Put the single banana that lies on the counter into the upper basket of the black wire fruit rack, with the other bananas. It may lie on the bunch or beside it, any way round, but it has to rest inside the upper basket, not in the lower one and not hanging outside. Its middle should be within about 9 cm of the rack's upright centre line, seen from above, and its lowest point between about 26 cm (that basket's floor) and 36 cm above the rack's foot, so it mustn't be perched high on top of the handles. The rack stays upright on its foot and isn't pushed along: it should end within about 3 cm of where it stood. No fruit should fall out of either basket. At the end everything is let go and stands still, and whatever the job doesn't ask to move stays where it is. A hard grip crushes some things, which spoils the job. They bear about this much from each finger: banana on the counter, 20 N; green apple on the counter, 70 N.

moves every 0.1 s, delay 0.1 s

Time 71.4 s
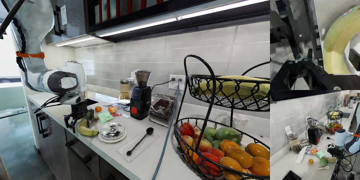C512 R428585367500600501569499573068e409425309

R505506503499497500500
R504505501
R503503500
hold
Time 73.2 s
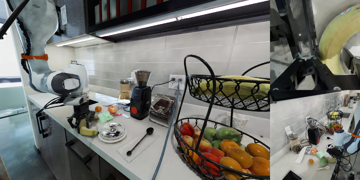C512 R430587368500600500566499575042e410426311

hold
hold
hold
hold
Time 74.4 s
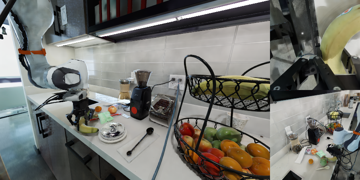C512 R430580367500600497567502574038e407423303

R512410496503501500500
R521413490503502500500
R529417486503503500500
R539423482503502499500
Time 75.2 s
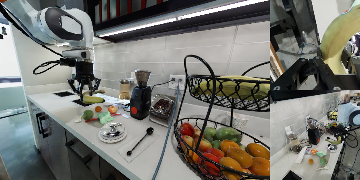C512 R444536357500600499573501569038e394422261

R553434480501501500500
R554435480501501500500
R554435480501501500500
R555435481501501500500
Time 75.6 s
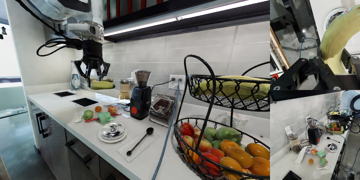C512 R458518349500600499576501565038e390424254

R555435481
R556435481500500500500
R556435482500501500500
R557436483
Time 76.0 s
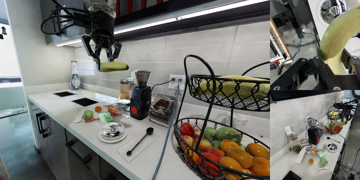C512 R472499340500600501579500562038e389425253

R558438484499501500500
R545456493
R532474502
R520489509498497500500
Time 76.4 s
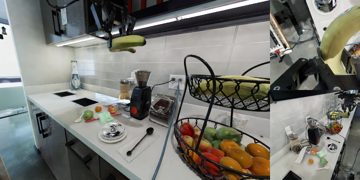C512 R484483333500600502581499558038e391424255

R514496511498496500500
R511497510499496500500
R509497509499496500500
R505498507
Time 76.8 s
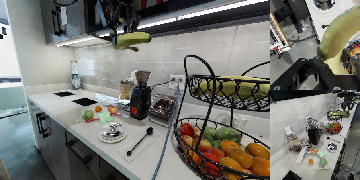C512 R487482334500600500580500560038e393422258

R502499505
R499499502
hold
R498500499
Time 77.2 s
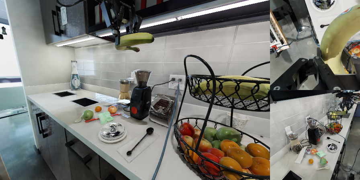C512 R488481335500600499579501561038e395422262

R498500499
R498500499
R498500499
R498500499
R498500499
R498501499
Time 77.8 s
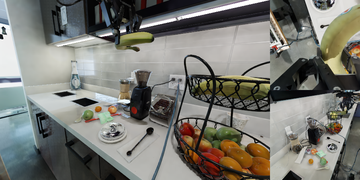C512 R488481335500600500579501561038e394422262

R498501500
R498502500
R498503500
R499503500
R499502500
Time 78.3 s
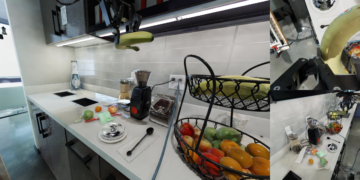C512 R488481335500600500579501561038e394422261

hold
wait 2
R505498502501501499500e501499503
R518493503501503498500e503496514
R539486504502506497500e509493530
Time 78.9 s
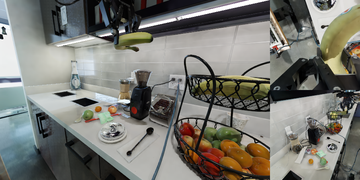C512 R488481335499600500579501561038e394422262

R564479505504509496500e519491549
R590476506504511495500e535490565
R611480503505511495500e554493574
R627488498505511496500e574500573
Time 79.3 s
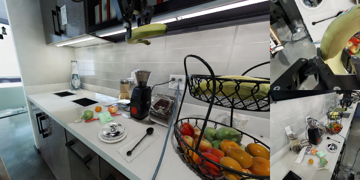C512 R501475334504600505584494553038e397420269

R636498490507510497500e590508564
R604503492505506499500e575510545
R603507485506506498500e578517533
R600508478508506497500e577522520
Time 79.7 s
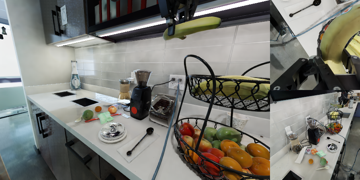C512 R532474330508599512589488543038e413421284

R600508469510506496500e576526509
R590510465509505497500e570527500
R569509471507503498500e557524497
R546505487505501498500e539518498
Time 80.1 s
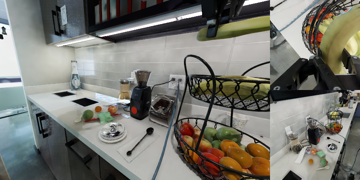C512 R556477320511598519592482536038e429425287

R527501500503500499500
R515498506
R510498506
R508500503
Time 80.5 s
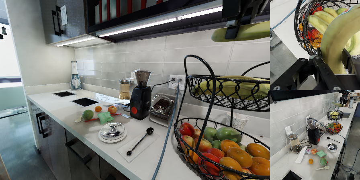C512 R563478318513597522592480534038e436428287

R508502501
R507503500
R505503500
R502502499
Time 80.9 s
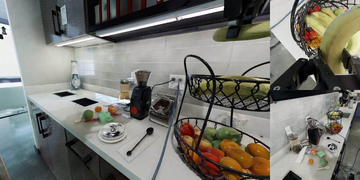C512 R565478318513597522592479534038e438429287

hold
R498499500
R497498500
R497499500
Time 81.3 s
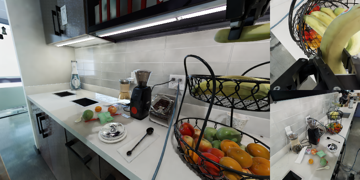C512 R566478318513597522592480534038e439430287

R498500500
R498500500
R498500500
R498500500
R498500500
R501515500
R503530500498500500500
R504533500
R511540504498500500500
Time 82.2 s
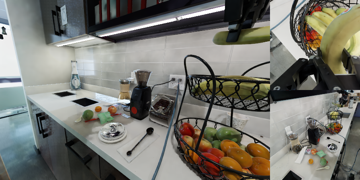C512 R565481318511597522592482534038e439430287

R514541507497499499500
R516538508497499498500
R517533511496499498500
R516526512496499498500
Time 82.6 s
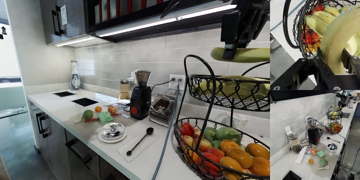C512 R567491320509597522592484535038e442431288

R515520512496500498500
R516515511497500497500
R516511509497501497500
R516509508497502497500
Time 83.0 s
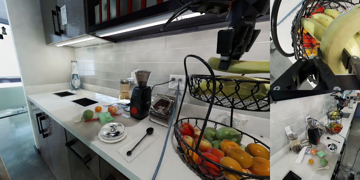C512 R568497324507597521592485537038e444433289

R515506506497502497500
R515506506497502497500
R515507506497502497500
R516508506497503497500
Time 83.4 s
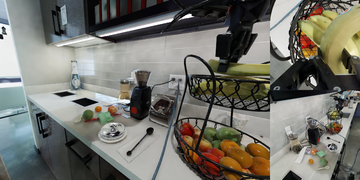C512 R569499326507598521592485537038e446434290

R515508506497503497500
R514506504497503497530
R513504503497502497530
R512503501497502497527
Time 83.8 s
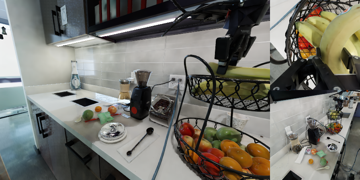C512 R570500327507598521592485537046e447435291

R511503501497502497517
R509505501498502498509
R506504501
R503503500
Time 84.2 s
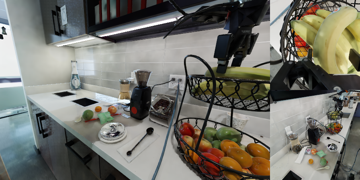C512 R573501328510598519592484536068e448436291

R501501499
hold
R500499498
R499499498
hold
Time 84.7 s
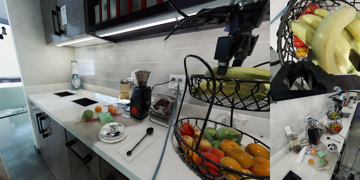C512 R573501328510598518592484536068e448436291

hold
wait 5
R497490497
R495480493502500499500
R487471481504500498519
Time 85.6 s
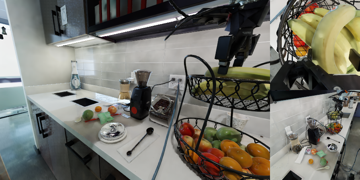C512 R574501327511598518592483535068e448436291

R479464470507499497519
R473454461507499498516
R468447456507498499507
R471461469505497500500
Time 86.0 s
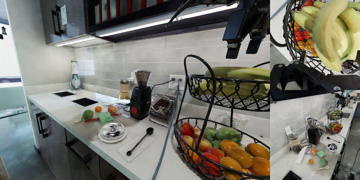C512 R572489319516596521592478533088e443432288

R476478485504497501500
R482496498502497502500
R487506504502497503500
R490508504502497503500
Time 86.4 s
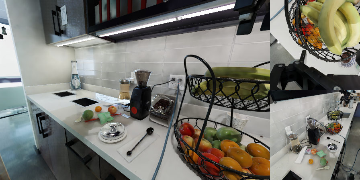C512 R568480312517596523592476532088e437428285

R491506504502497503500
R492503503501497502500
R495500501
R497499500
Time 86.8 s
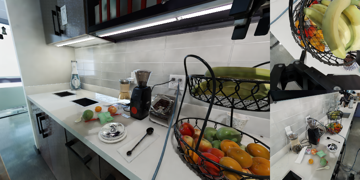C512 R566482313515596525591477534088e437428285

R498498499
R499498498
R499499499
hold
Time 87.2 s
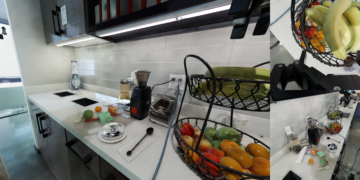C512 R566481313514596525591477534088e437428285

hold
hold
hold
hold
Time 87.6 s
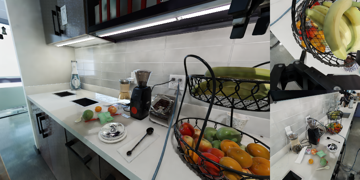C512 R566481313514596525591477534088e437428285

hold
hold
hold
hold
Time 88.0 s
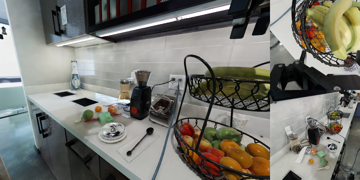C512 R566482313514596525591477534088e437428285

hold
hold
hold
hold
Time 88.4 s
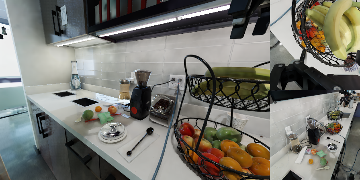C512 R566482313514596525591477534088e437428285

done
